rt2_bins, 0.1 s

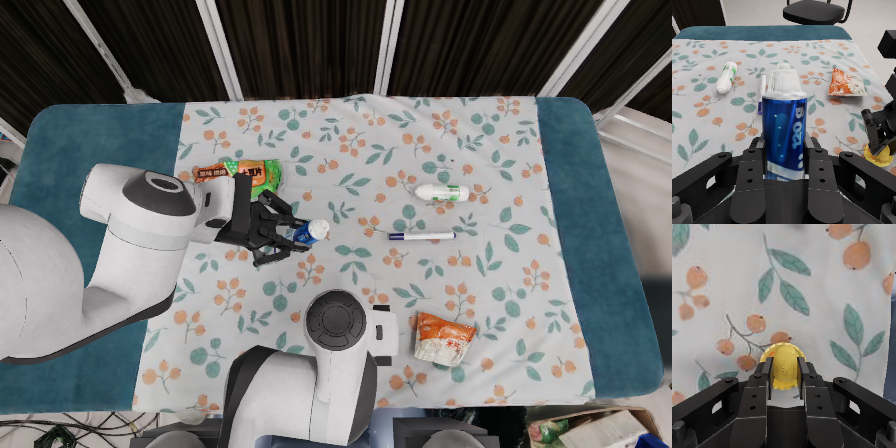R 224 -49 44, 1 -3 -100, -100 1 -1, 21. L 394 23 163, -1 -82 -57, -100 1 1, 28. Camera 157 -37 853, 35 0 -94, 0 -100 0

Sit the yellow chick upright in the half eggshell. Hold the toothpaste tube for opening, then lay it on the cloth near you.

0 128 128 128 128 128 128 254 128 128 128 127 128 128 255
